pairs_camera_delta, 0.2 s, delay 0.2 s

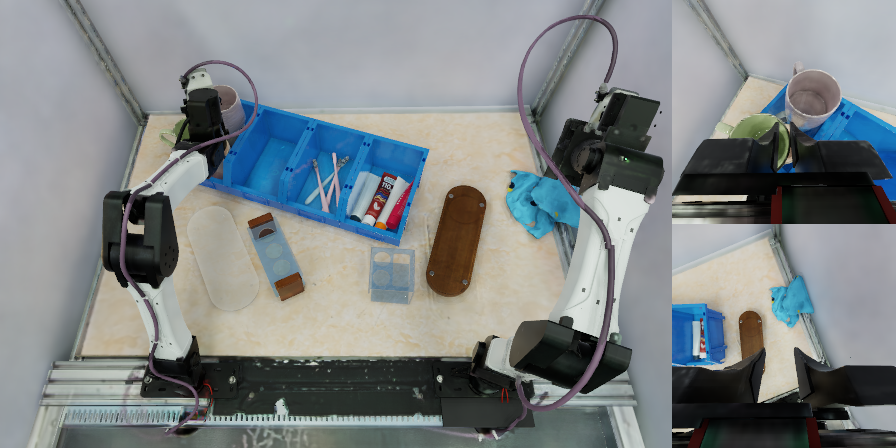R 423 -96 785, 29 -25 92, 92 32 -21, 47. L -317 -252 1050, -35 -60 72, 93 -29 22, 16. Camera 964, -3 -49 -87

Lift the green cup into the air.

R: position x=+0 y=+0 z=+0 rotation rx=+0.1 ry=+0.1 rz=+0.0 grip=-1 | L: position x=+1 y=+1 z=+0 rotation rx=+0.0 ry=+0.1 rz=+0.1 grip=-15
